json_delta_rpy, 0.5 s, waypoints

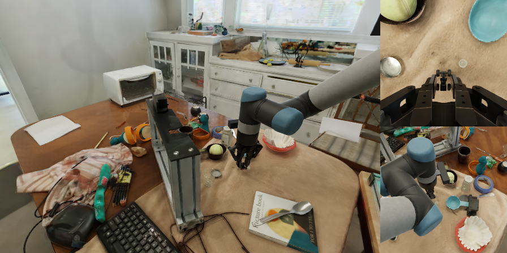R 588 29 57, -1 0 -100, -52 -85 0, 23. Camera 295 576 579, 63 -58 -51, -68 -73 -2

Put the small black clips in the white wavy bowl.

{"arm": {"position": {"x": -3.5, "y": -171.8, "z": 54.0}, "rotation": {"roll": 0.0, "pitch": -0.2, "yaw": 6.3}, "grip": 0.01}}
